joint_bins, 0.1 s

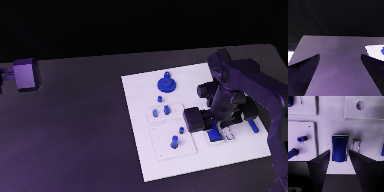R joints 1 97 65 -53 0 -6, 313 -241 51, 9 0 -100, 13 -99 1, 40. L joints 1 69 74 -44 -1 -1, 348 254 286, 78 2 -62, 3 -100 0, 86. Camera -106 -10 735, 63 -5 -78, -10 -100 -1

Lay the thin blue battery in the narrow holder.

127 127 132 122 128 127 123 128 128 128 128 128 128 255
